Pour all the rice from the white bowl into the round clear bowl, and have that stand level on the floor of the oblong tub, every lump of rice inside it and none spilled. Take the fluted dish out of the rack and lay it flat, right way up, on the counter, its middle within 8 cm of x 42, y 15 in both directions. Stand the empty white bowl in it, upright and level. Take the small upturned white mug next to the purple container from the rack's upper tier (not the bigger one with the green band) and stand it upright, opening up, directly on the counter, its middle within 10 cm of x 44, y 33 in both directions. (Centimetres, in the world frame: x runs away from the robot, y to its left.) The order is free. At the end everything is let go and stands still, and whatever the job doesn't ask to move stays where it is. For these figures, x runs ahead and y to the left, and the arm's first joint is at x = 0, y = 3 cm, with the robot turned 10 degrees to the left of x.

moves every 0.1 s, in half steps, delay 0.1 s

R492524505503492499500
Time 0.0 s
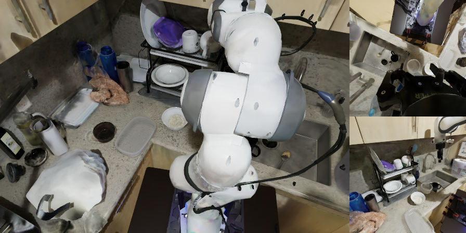C549 R562655419496597477400496498088e531576320

R484548506507484497500
R475574510509476496490
R470588507510472495490
R472586503511470493492
R473586502513468491493
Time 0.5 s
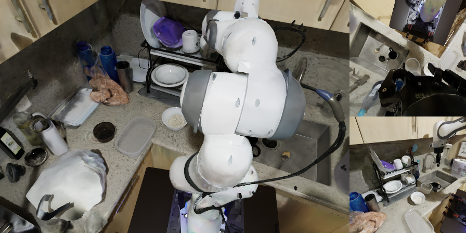C549 R558667422499598481401496486078e531576321

R473584502514468492493
R474580500514468492494
R474582500514468492494
R474582500514466492493
R474580500514468492495
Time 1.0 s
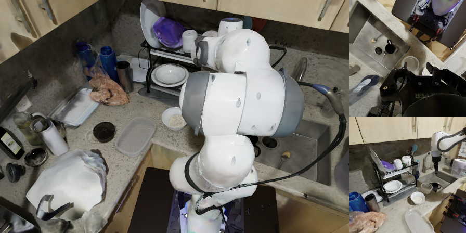C549 R552684425505599489405501468064e531576321

R473582502514466492493
R473584505514466492493
R472584506513468491494
R473588509511468493493
R472590511511466493493
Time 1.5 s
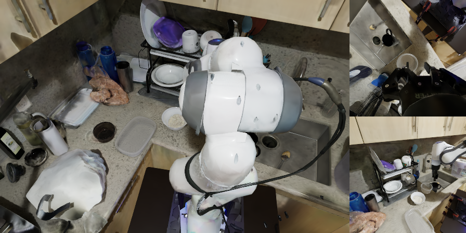C549 R547698425509600498412507453057e531576323

R474588512511466493493
R475584510511468493494
R477574509510472495494
R480562509508476495495
R483550508507480497500
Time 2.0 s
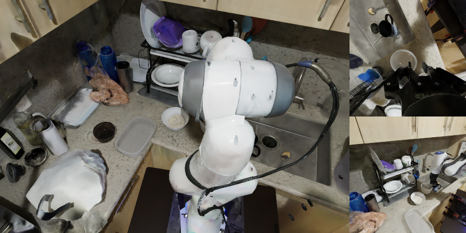C549 R542715427512599507423514438043e531576333

R487540509505484496500
R490532508505486496500
R491526506504490498500
R494522506506492499500
R495520504506494499500
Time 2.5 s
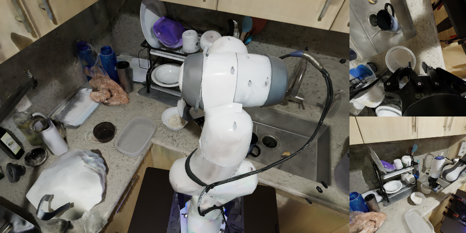C549 R539722428512599511429516431043e531577340

R498518503504494498500
R498518503504496498500
R501514503
R501508503
R503504502
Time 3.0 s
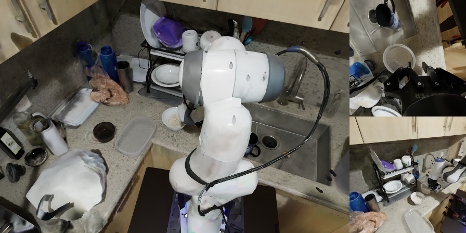C549 R538725429513598512431518429043e531578343

R503500502
R503498502
R503498502
R504498500
hold
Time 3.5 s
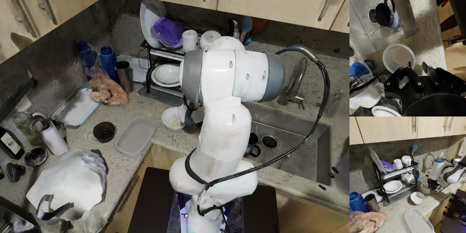C549 R538725429513598513431518430043e531578343

hold
hold
hold
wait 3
R501520506
R505542510
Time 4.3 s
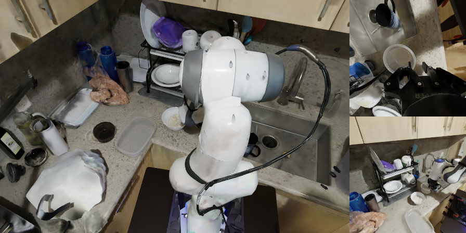C549 R538725429513598513431519430043e532578345

R509560513
R510572514
R511556516
R510538521
R510520521498500499460
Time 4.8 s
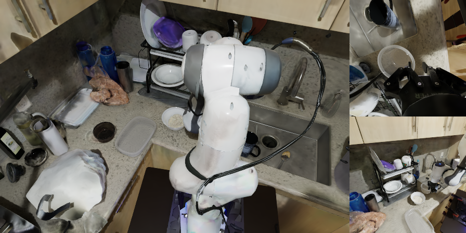C549 R538734428513598513431518430043e533580352

R509508520501498498460
R510504518501500498460
R509502515501500498470
R507504511499500497480
R503504507498500499490
